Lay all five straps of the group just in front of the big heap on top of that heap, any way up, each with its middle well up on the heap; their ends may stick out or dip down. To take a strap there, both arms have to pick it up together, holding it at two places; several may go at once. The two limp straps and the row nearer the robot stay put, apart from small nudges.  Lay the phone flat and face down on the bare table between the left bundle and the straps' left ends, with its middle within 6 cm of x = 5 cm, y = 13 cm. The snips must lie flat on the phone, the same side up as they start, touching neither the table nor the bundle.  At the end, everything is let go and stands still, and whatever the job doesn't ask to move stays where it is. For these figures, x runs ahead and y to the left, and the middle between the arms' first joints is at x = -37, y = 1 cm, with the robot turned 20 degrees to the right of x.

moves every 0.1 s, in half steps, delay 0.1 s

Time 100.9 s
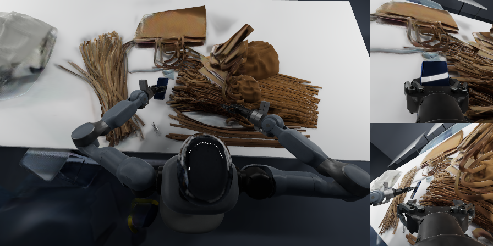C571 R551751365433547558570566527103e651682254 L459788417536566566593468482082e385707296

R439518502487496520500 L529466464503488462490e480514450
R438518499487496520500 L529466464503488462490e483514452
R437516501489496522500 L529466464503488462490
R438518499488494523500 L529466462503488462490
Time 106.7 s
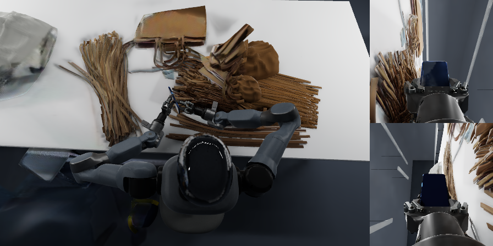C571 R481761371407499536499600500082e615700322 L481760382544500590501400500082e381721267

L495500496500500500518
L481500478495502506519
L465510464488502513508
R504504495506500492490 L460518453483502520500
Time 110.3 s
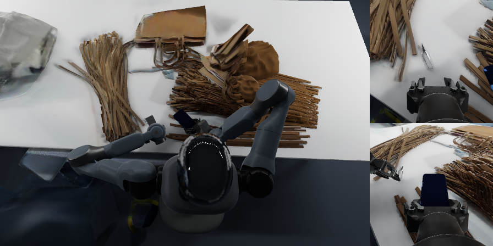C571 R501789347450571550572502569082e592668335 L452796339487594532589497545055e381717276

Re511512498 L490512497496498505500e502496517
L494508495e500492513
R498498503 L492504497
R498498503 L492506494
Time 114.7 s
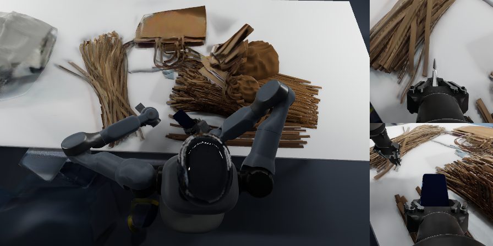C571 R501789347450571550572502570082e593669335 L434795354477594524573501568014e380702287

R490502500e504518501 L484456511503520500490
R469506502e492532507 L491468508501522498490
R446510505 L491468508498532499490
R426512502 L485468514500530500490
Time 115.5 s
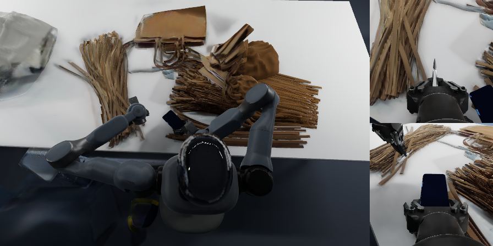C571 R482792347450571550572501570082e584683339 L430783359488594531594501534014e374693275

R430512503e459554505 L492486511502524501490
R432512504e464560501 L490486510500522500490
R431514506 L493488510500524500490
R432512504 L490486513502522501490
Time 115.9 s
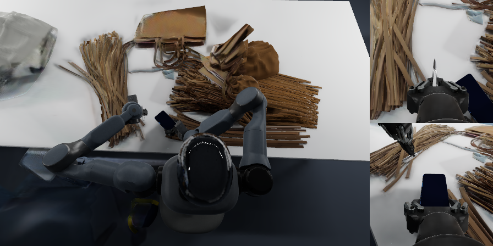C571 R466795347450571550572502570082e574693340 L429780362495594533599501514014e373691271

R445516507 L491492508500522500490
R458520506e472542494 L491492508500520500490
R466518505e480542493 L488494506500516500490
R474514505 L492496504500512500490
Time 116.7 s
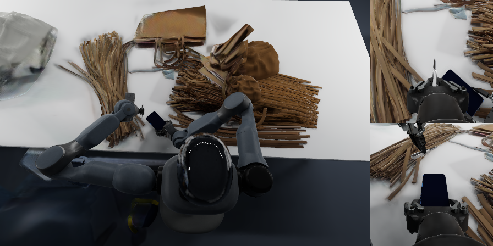C571 R454800348450571550572502569082e565702339 L427779364503594533600500492014e373684269

R490512503 L494494505500506500490
R490512503 L496498502500506500490
R492510504 L495498504500508500490
R493510500 L496500502500506500490
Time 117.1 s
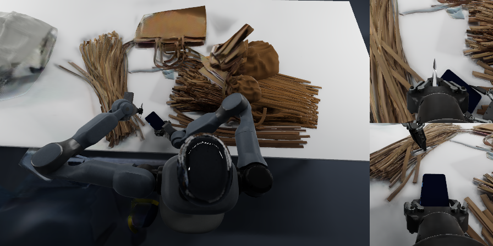C571 R452802348450571550572502569082e563704339 L426778364505594533599500487014e373678269

R496506499 L496498502
hold
hold
hold
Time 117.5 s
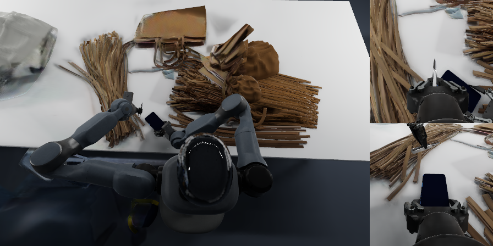C571 R452803348450571550572502570082e562705338 L426778365505594533599500485014e373675270

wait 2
R500504500
R500506500
R500510500
R501512498
R501512498
R501512498
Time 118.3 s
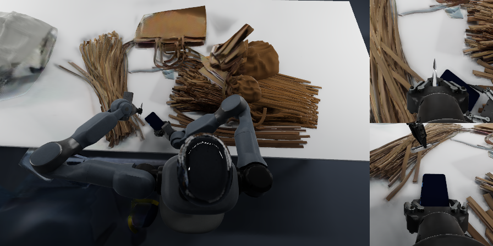C571 R451805349450571550572502569082e562707338 L426778365505594533599500485014e373676270

R501512498
R501512498
R501512498
R500500500
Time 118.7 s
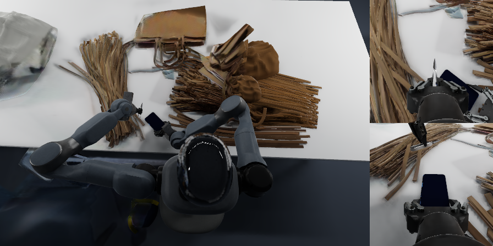C571 R451806349450570551572501570082e562708338 L426778365505594533599500485014e373676270

R500500500
hold
hold
hold
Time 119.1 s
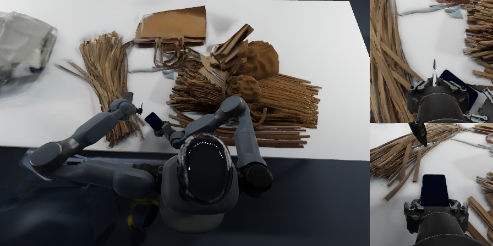C571 R451805349450570550572501570082e562708338 L426778365505594533599500485014e373674270

R501502498502500501514 L500500500500516500490
L500500500500532500490
R501502498500500500517 L490494507500538503490e517428518
R503502500500500500509 L491496506500538503490e515450514
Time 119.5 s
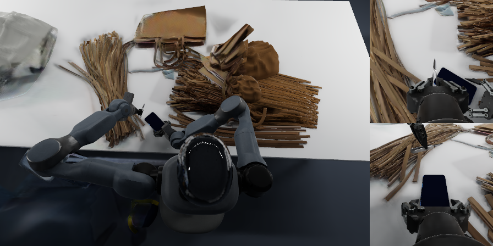C571 R451805349450570551572501570095e562708338 L427778364512594531594499466014e375667272

R504496498 L493500502500538503490
R504490495500498500500 L498504499502536501490
R509472492500498497500 L504506498502536501490
R513456490498498496500 L511506496500538500490e529442542
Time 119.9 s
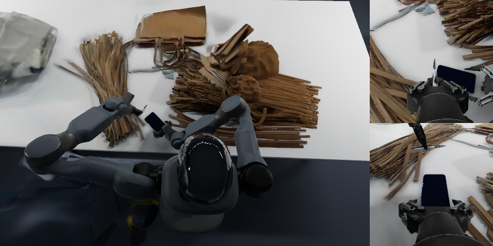C571 R452804348450571550571501570099e564706338 L428779363520594527581500441014e377660275

R514448488498496496500 L512508494499538502490e538432553
R521452488 L506510492500538503490
R532458491498494496500 L512514491499538502490
R542462491498492493500 L513514490499538502490e525476541
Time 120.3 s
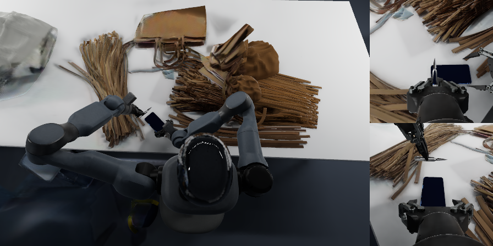C571 R456796346451573548570500572099e567700339 L432780361526594521564500423014e382652281

R556466499497490490500 L515510494502538501490e524480538
R564470498494490491500 L514512491502538501490
R570472503496492492495e573458492 L514514491499536502490
R572476501497490490495e574462488 L515512494499536502490
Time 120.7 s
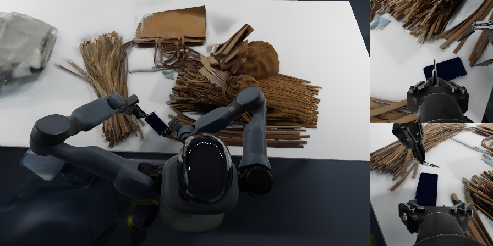C571 R469789345453578542565498576099e579690339 L436783359532594512537500407014e386649289

R543484499498494493500 L508506499502524501490
R542482504498494493500 L508506496500524500490e505506516
R557482500496492492500 L515508494500532500490
R547484507499496494500 L510508500502522501490
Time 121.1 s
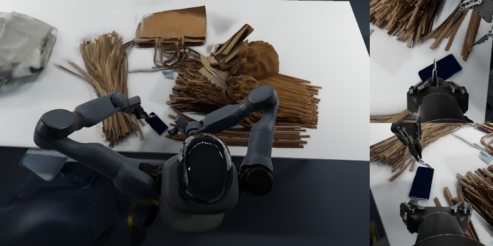C571 R480786346456581537560497580095e590683337 L439784357534594505516500401014e389649294

R547486500498494493494 L510508497502522501490
R561482498496490492494e558466476 L513508492500532500490
R550484507499496494500e547476480 L510506497500524500490
R545486503498496493500 L510510500500524500490
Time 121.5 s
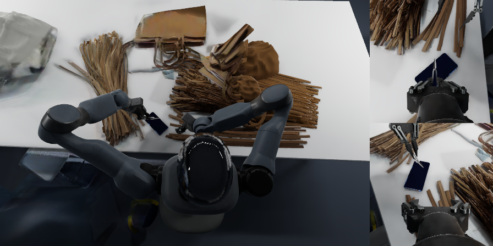C571 R489784346457584534557496582090e599677334 L441786356534594500501500400014e391649298

R558484499496490492500 L514516495500532500490
R547484507499494494500 L511510498502522501490e508512519
R548486503498496493495 L508520499502522501490e506518522
R558482499497492490495 L515532494500532500490
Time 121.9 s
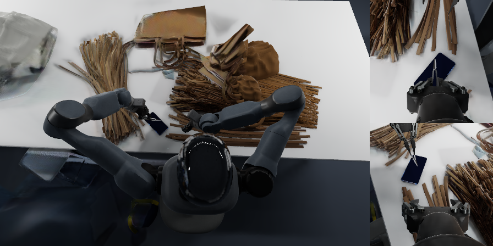C571 R498781346460587530553495585089e606671329 L443788355533594495483501401014e394650303

R547484507500496493500e520450477 L509526494497524500490
R542486504499496494500e511446478 L506526499500520500490
R546486502498494493500 L507532500502524501490
R550486507498494493500 L511534496500524500490
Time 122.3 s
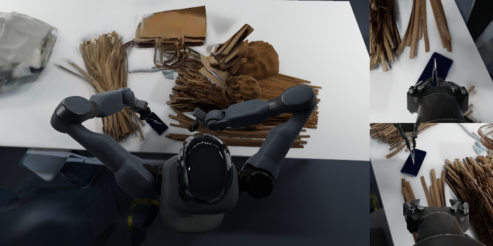C571 R507778346463589526549494587085e611662325 L445794353532594488465500406014e397654308

R526492502 L506518502500514500490e508518516
R523492502500498497495e490454490 L499512504
R524492501498496496495e486446489 L502510504
R525490506 L500512503500502500490
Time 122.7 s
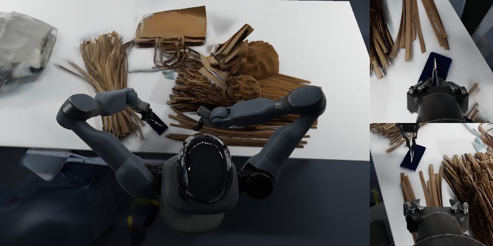C571 R514777346465591523546495589083e613656321 L446798353531594485457500410014e399656312

R521494506501498496500 L500510503
R518496503e490468493 L500508503
R513494502e485464494 L502506504
R513494502 L502506504
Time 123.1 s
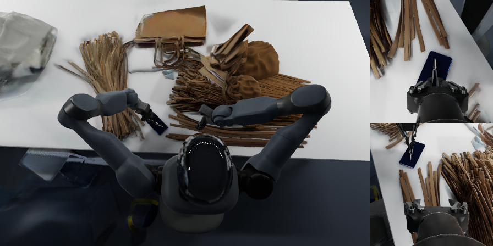C571 R517776346466591523545494589081e612650319 L446799352530594485457499410014e399658313

R513496502500498497500 L502506504502502501490
R512496501e489474494 L502506501
R509496504e484472495 L502504501
R505498504 L503504500
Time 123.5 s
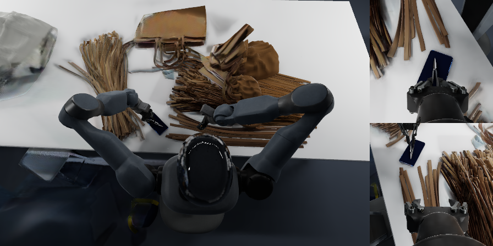C571 R519775346467592522544494590081e611646318 L446800353530594485456500410014e399658313

hold
hold
hold
hold
hold
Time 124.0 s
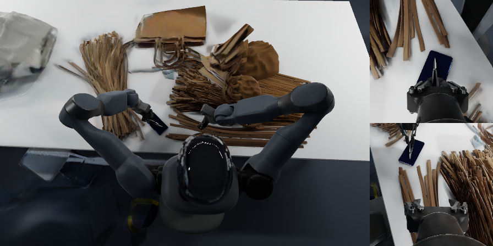C571 R520775346467592522544494590081e610644317 L446801353530594485456500410014e399658314

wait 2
R528506496496494495500 L500500500500502500514
R555514493496490489500 L500498500500502500512
R571518498495492486492 L500498500498500499521
R571518495494490488492e496470482 L500498500498500499514
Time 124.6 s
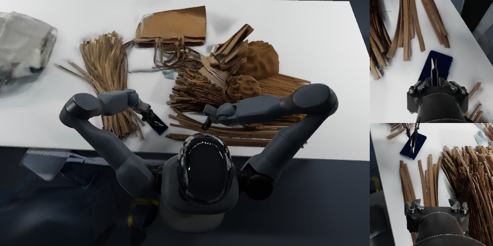C571 R526777345470594519539494592080e611642315 L446801353530594485455500410025e400658314

R572516497494490488490e489464484 L499480502500500500515
R573516499497490488495 L498460499500500500509
R570516497497490488493 L506444502501500498509
R569518494495490486495e489478492 L513440500501500498505
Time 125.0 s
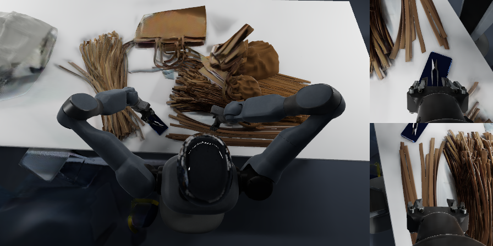C571 R540780343477597513530495595069e610637312 L446795353530594485455500411042e399656312

R562516497495492486493e481476496 L541460498500498500500
R556512499496492489495 L564482498e505500506
R546510499498494493500 L568494493498498499500e506510512
R544510501498494493495 L568498493
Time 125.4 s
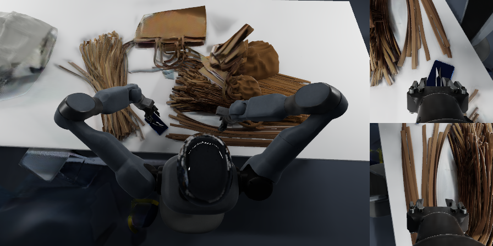C571 R553784341485599508523496597062e608634311 L456788354530594486457500410046e401652312

R542510497496494492500e484488501 L572502494499498502500
R544510501499494492500e480486503 L578502493499498502500
R529506502499496494500 L552502491e509510514
R531508498496496495500 L549502491500498500500e508514513
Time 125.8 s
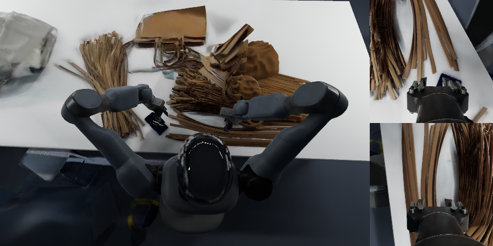C571 R560786340489599505519497598058e607632311 L468789354529595487459500409046e405653316

R538510499498494493500 L562502494
R546512499499494492500 L579500491498498499500
R528506499499496494500 L552502494
R527506500496496495492 L549502494500500500505
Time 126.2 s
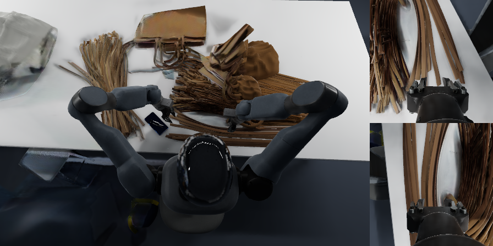C571 R568788339494600503515498599058e606632311 L481789353530595488461500408046e409655321

R533510499498494493492 L561502498499498502505
R539514501499494492494 L579500494500498500500e528524529
R524512495496496495500 L550502497e511524516
R520514497 L549504494
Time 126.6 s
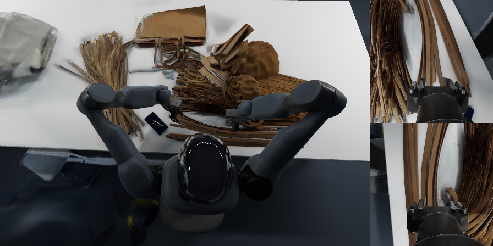C571 R573789339498600501511500599051e605632312 L493789353529595489463501407051e415657326

R523518500500498497500 L562504497499498502500
R528520496 L577502497499496502500
R517514498 L547500500e520518517
R514516498 L538510499e514526515
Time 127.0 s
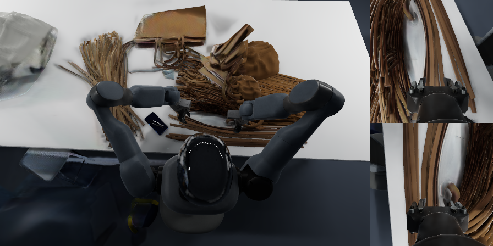C571 R578792338499600500510500599051e605634314 L505790353528595489464500407051e421660330

R513520500 L540516500
R514522498 L545516496
R511516498 L530510500
R510516500 L518516499
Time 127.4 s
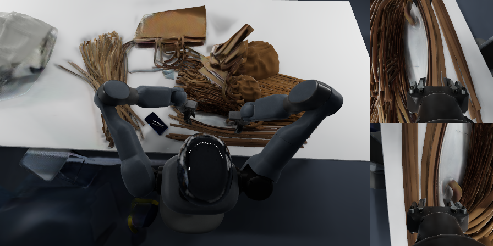C571 R580795338499600500510500600051e606636315 L512793352528595489465500407051e425664333

R507516500 L513520500
R507514500 L512518497
R506510499 L510514500
R506510499 L508512499
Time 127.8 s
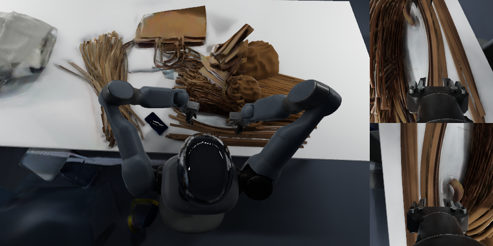C571 R581798338499600500510500600051e606638316 L514796352528595489465500406051e428666335

R506510499 L507510498
R506508499 L508510499
R504508501 L507510500
R504508501 L506508499
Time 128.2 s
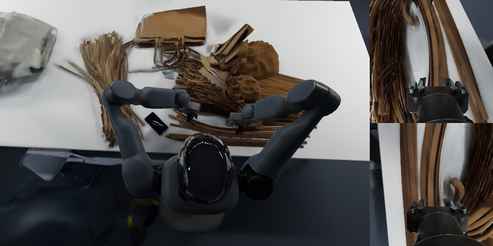C571 R581799338499600500510500599051e607639316 L516798352528595489465500406051e429668335

R503506500 L503504500
hold
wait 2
L502502501
R500508500 L503506502
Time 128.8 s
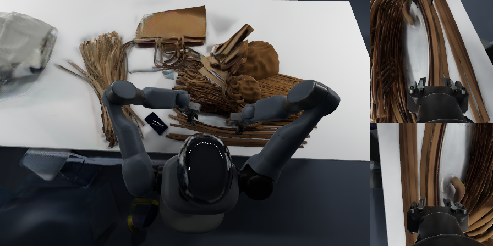C571 R582800338499600500510500599051e607640317 L516799352528595489465500406051e430669336

R500516500 L503514502
R500520500 L504518501
R499516502 L503518500
R498514503 L500514500
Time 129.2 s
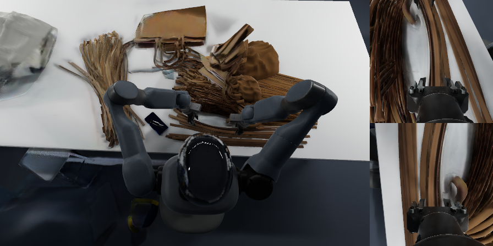C571 R582803337499600500510500599051e607642318 L517801352529595489465500406051e431670337

R498516503 L499516502
R499510502 L499510502
R499506502 L498508499
R497502500 L500504500
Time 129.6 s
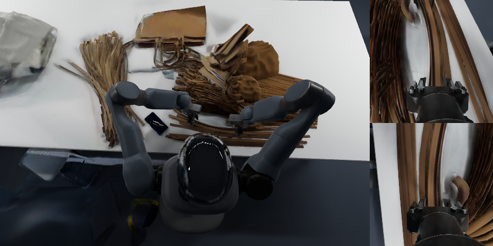C571 R582805338499600500510500599051e607644319 L517803352529595489465500406051e431672337

R497500500 L500506500
R500500500 L500500500
L500500500
R500498500
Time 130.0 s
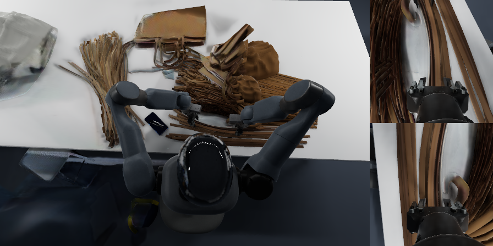C571 R582805338499600500510500599051e607644319 L517804352529595489465500406051e432672337

R500496500
hold
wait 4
R500498500500500500488 L500500500500500500488
R500498500500500500488 L500498500500500500488
